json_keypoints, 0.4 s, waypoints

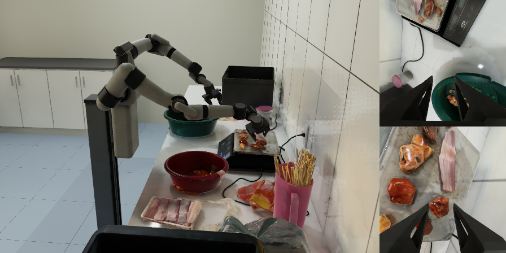R 653 48 145, 20 44 -87, 87 34 37, 52. L 428 331 209, 39 -1 -92, -85 -38 -36, 44. Camera 497 -1749 847, -10 93 -34, 99 11 0
{"right": {"points": [629.4, -5.3, 249.4, 622.2, 35.9, 131.4, 684.2, 60.1, 157.8]}, "left": {"points": [380.9, 331.2, 319.6, 400.5, 318.2, 197.5, 455.3, 342.8, 220.7]}}

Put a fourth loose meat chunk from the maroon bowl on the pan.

{"right": {"points": [623.3, -7.8, 280.8, 614.9, 32.9, 162.4, 678.2, 57.9, 189.1]}, "left": {"points": [380.9, 331.3, 319.6, 400.1, 318.2, 197.4, 455.8, 343.2, 221.0]}}
